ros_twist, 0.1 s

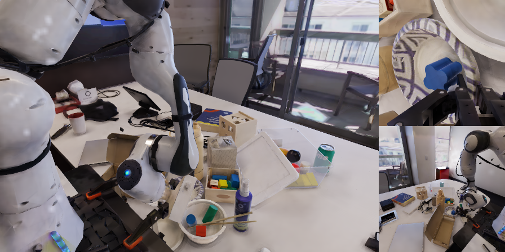R 374 5 25, 57 18 -80, -77 -24 -59, 13. Camera -17 -467 638, 63 63 -45, 70 -71 -2

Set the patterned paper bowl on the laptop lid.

twist: {linear: {x: 0.000, y: 0.000, z: 0.000}, angular: {x: 0.00, y: 0.00, z: 0.00}}
gripper: {position: 0.014}
